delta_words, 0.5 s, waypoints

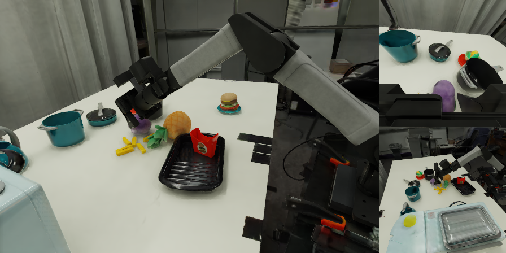R -187 331 685, -63 54 56, 57 -17 80, 74. Camera 380, -2 47 88, 100 4 0

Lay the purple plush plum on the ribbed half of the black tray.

R right 5 down 28 near 2 tipnear 1 tipright 2 close 1
